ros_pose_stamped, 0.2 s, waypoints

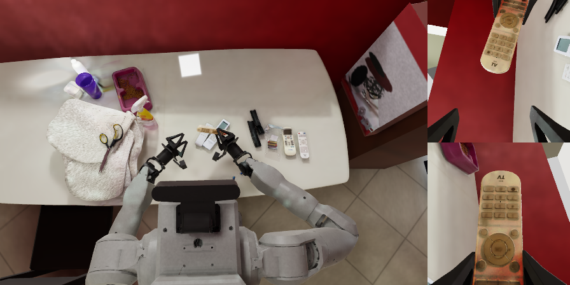R 497 -72 187, 78 62 -1, 15 -16 98, 44. L 461 89 200, 72 -69 -3, -14 -10 -98, 69. Camera 79 -27 1302, 31 -2 -95, -2 -100 1
right_pose: {position: {x: 0.4974, y: -0.0720, z: 0.1868}, orientation: {x: 0.377, y: 0.603, z: 0.663, w: 0.233}}
right_gripper: {position: 0.0442}
left_pose: {position: {x: 0.4614, y: 0.0887, z: 0.2004}, orientation: {x: -0.336, y: 0.634, z: -0.662, w: 0.216}}
left_gripper: {position: 0.0695}

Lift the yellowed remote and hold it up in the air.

right_pose: {position: {x: 0.4972, y: -0.0653, z: 0.1936}, orientation: {x: 0.333, y: 0.623, z: 0.666, w: 0.240}}
right_gripper: {position: 0.0000}
left_pose: {position: {x: 0.4631, y: 0.0782, z: 0.2027}, orientation: {x: -0.292, y: 0.650, z: -0.668, w: 0.217}}
left_gripper: {position: 0.0690}
